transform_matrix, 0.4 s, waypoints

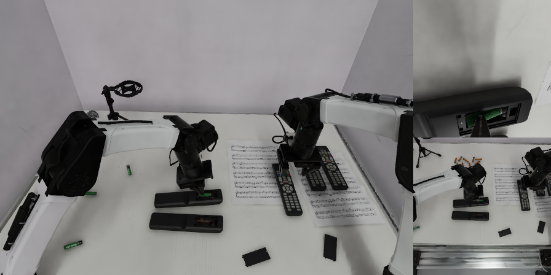R 343 -254 94, 5 -1 -100, -4 100 -1, 62. L 311 17 38, -2 -25 -97, 8 -96 25, 0. Camera -176 7 670, 76 0 -65, 1 -100 2
right matrix: -0.998 -0.044 0.046 0.343 -0.045 0.999 -0.005 -0.254 -0.046 -0.007 -0.999 0.094; gripper: 0.062
left matrix: 0.997 0.078 -0.017 0.311 0.071 -0.965 -0.254 0.017 -0.036 0.252 -0.967 0.038; gripper: 0.000

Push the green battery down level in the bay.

left matrix: 0.997 0.075 -0.035 0.305 0.065 -0.970 -0.233 0.019 -0.051 0.230 -0.972 0.024
